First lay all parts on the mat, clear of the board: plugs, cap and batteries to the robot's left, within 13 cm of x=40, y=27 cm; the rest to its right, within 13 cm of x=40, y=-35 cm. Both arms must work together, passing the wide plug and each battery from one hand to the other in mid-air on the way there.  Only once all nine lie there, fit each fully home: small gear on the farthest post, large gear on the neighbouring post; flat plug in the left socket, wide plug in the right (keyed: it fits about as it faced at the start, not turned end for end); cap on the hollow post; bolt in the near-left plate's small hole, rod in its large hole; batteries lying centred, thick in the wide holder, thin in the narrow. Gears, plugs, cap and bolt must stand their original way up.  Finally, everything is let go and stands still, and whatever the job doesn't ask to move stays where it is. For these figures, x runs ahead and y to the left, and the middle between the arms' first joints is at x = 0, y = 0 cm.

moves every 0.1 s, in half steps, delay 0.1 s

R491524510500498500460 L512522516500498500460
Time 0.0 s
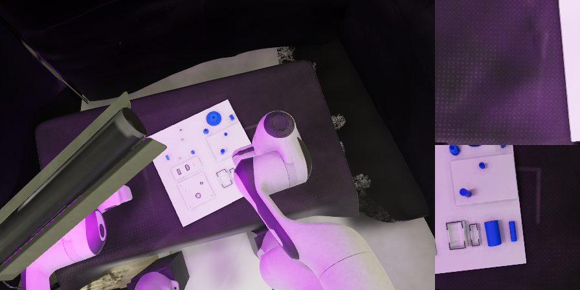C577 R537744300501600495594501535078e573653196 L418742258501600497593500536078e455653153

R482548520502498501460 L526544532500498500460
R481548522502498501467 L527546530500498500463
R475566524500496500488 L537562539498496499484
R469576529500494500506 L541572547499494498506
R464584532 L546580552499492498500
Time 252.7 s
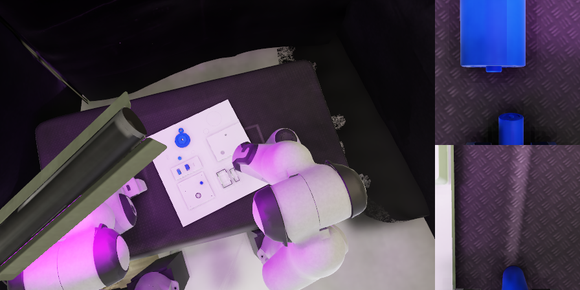C577 R554807310500600500590500544030e546657261 L413812268500600500589500546024e432661227

R506502508
R507500506
R507500506
R507500506
R505500504
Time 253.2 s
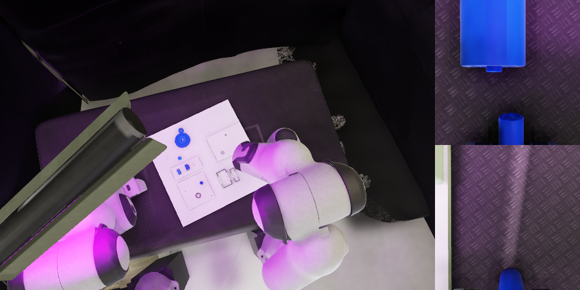C577 R554807310500600500589500545030e546658262 L413812268500600500589500546024e432661227

hold
hold
hold
hold
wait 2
R500500500500500500470
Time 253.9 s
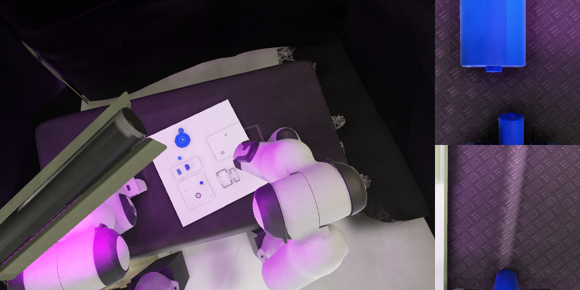C577 R555807311500600500589500546030e546658262 L413812268500600500589500546024e432661227

R500500500500500500470
R500500500500500500485
R500500500500500500485
R500500500500500500485
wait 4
R500480500
R500460500
R488432492
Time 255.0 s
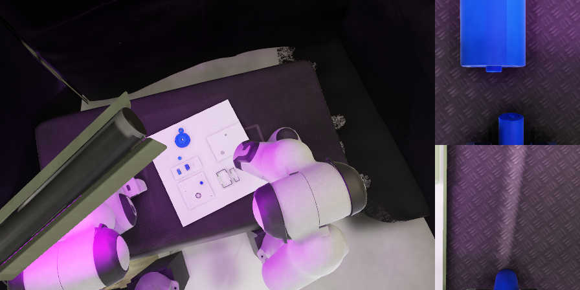C577 R556806312501600501588498547015e547656259 L413812268500600500589500546024e432661227

R469408479
R439416452496504507490
R415432426495506511490e618452392
R406450413494506513490
R404468411495506511490
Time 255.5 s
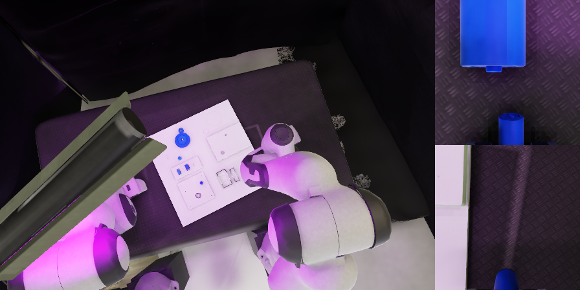C577 R548795310503600503588496548015e554651248 L413812268500600500589500546024e432661227

R410478414493506509490
R411486419495504505490
R433490436493504502490
R437492437494504500490
R435494436496504501490
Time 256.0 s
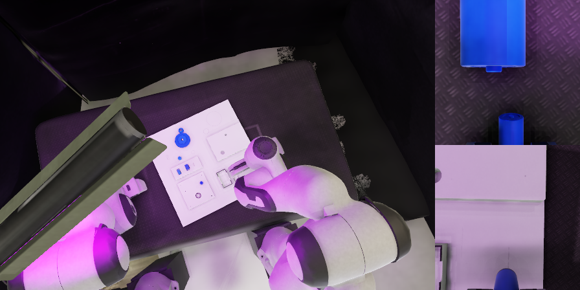C577 R533793300499600502588499547015e560649241 L413812268500600500589500546024e432661227

R426492431
R441494442
R438494439
R436492439
R428492432
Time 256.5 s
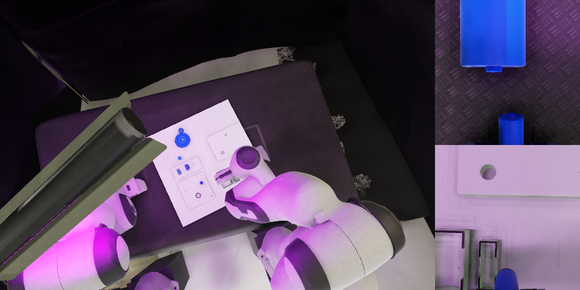C577 R520792292499600502588500548015e558648239 L413812268500600500589500546024e432661227

R443492443496504499490
R441494442496506499490
R440494442496506499490
R429494436496506499490
R444494449496506499490
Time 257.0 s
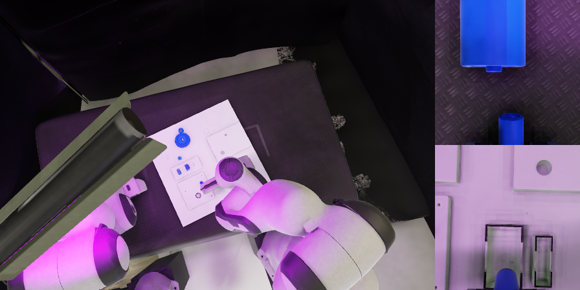C577 R508792283498600502588500548015e555648238 L413812268500600500589500546024e432661227

R441498450497506497490
R439502450495506495490
R434504448495506495490
R451506459495504495490
R458516465496504493490
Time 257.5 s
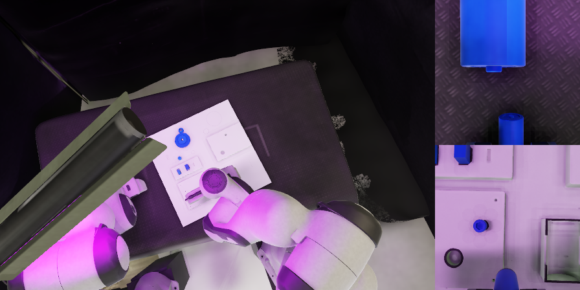C577 R495791275497600502588502548015e550649236 L413812268500600500589500546024e432661227

R468522472498506493490
R470526473498506493490
R472526475497506495490
R477522479499506496490
R482520484
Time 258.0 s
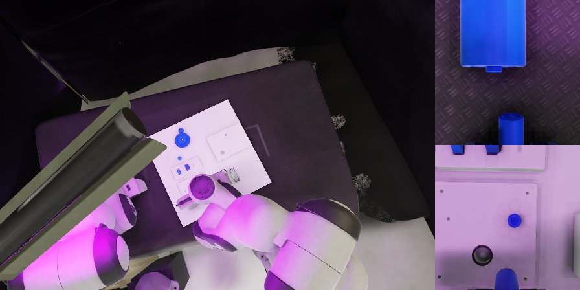C577 R490794271499600500588501548015e544650236 L413812268500600500589500546024e432661227

R486520490
R488520490
R489520489
R489520489
R489518489
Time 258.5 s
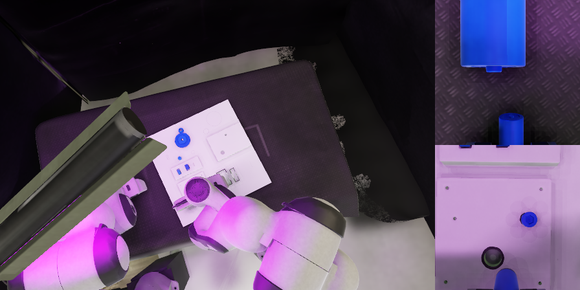C577 R488797270500600501588500547015e539651236 L413812268500600500589500546024e432661227

R492514492
R495510495
R499506498
hold
hold
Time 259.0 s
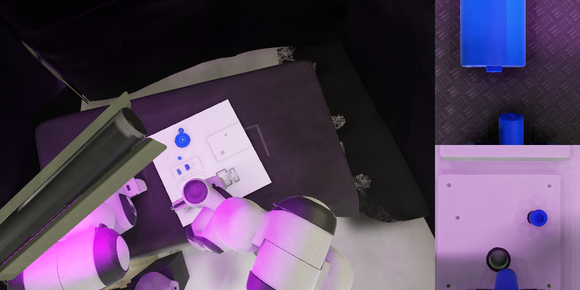C577 R487799269500600501589500546015e536652237 L413812268500600500589500546024e432661227

hold
hold
R491506502
R486510506
R485510508
R488514507
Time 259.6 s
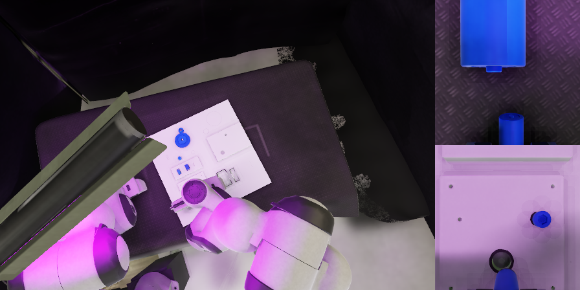C577 R485800269500600501589500545015e534653237 L413812268500600500589500546024e432661227

R490518506
R495514505
R496514505
R500512506
R500508506
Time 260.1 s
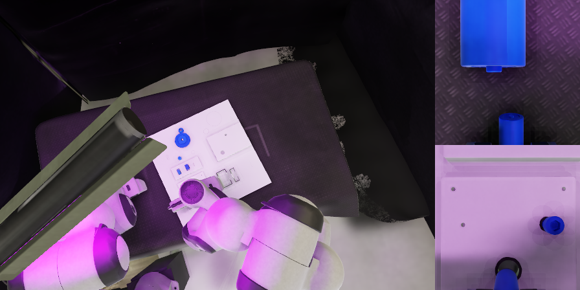C577 R484802269500600501589500545015e531654237 L413812268500600500589500546024e432661227

R502504507
R502500507
R500498506
R500500506
R500502506
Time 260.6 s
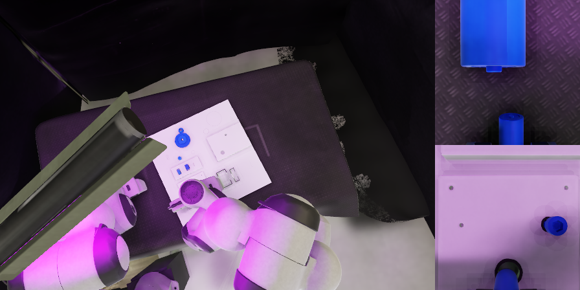C577 R484803269500600501589499545015e530655238 L413812268500600500589500546024e432661227

R502502507
R501502504
hold
hold
R500502500
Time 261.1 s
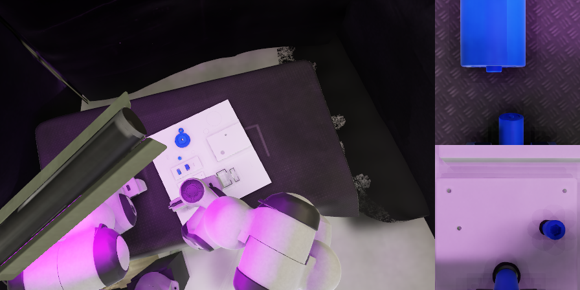C577 R484803270500600501589500546015e530655238 L413812268500600500589500546024e432661227

R499504502
R501504502
hold
R500502500
R500504500
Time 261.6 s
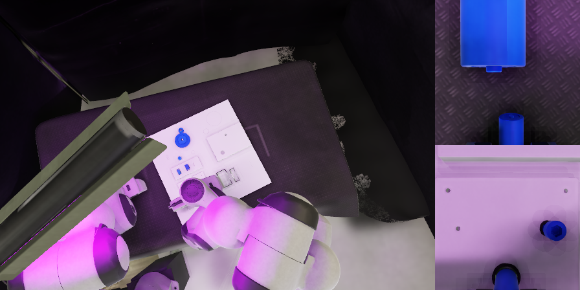C577 R484804270500600501589500546015e529655239 L413812268500600500589500546024e432661227

hold
hold
hold
R500502500
R500504500
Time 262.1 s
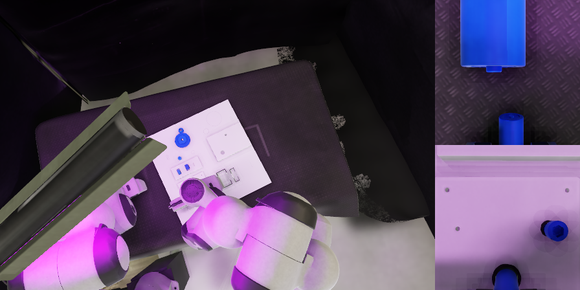C577 R484804270500600501589500546015e528656239 L413812268500600500589500546024e432661227

R500504500
R500504500
hold
hold
hold
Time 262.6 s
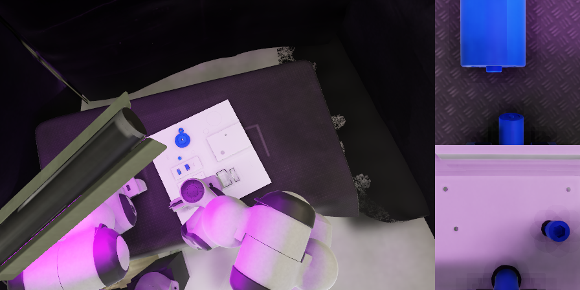C577 R484805270500600501589500546015e528656239 L413812268500600500589500546024e432661227

R500502500
R500504500
R500506500
R500508500
R500508500
R500508500
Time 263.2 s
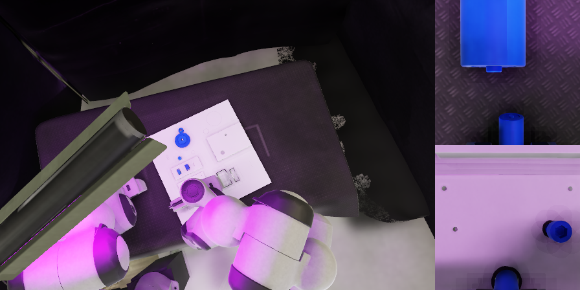C577 R484806270500600501589500546015e527656239 L413812268500600500589500546024e432661227

R500506500
R500506500
R500506500
R500508500
R500508500
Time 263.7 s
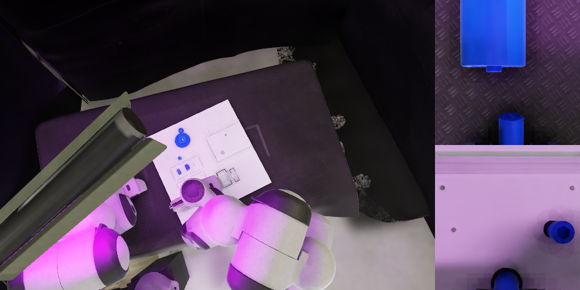C577 R484806270500600501589500546015e527657240 L413812268500600500589500546024e432661227

R500508500
R500508500
R500508500
R500508500
R500508500
R500508500
R500508500
R500502500
R500498500
R500498500500500500514
R500498500500500500510
R500498500500500500510
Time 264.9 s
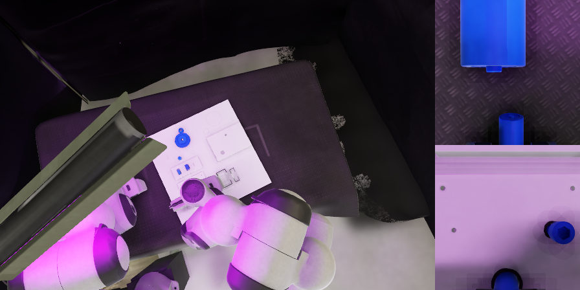C577 R484806270499600501589500546027e526657240 L413812268500600500589500546024e432661227

hold
hold
hold
hold
hold
L500500500500500500476
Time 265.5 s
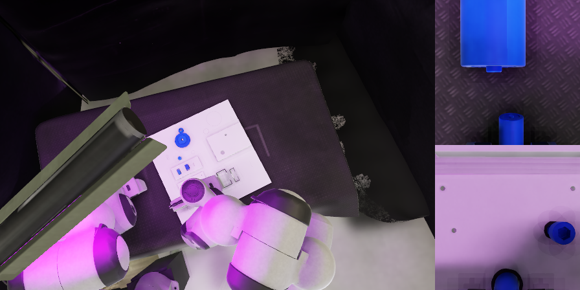C577 R484806270499600501589500546025e526657240 L413812268500600500589500546024e432661227

R501496498 L500500500500500500476
R501494498 L500500500500500500487
R501492498 L500500500500500500487
R501470498 L500500500500500500487
R500450500
R502418499 L500480500
